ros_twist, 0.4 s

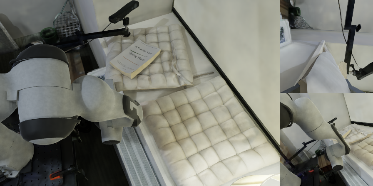R 434 221 38, 18 98 -6, -6 8 100, 33. Camera 419 -383 938, 12 51 -85, 97 -23 0

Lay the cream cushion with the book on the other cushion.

twist: {linear: {x: 0.025, y: -0.115, z: 0.010}, angular: {x: 0.00, y: -0.01, z: 0.00}}
gripper: {position: 0.000}
